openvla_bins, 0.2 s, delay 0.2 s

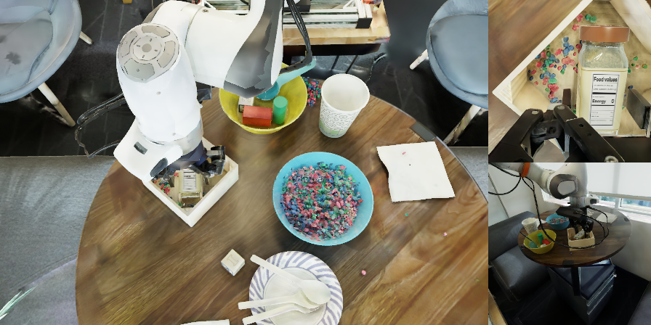R -101 32 750, 1 45 89, 100 -8 3, 60. Camera 728, 0 -45 -89

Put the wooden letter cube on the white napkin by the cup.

128 119 109 125 128 124 174
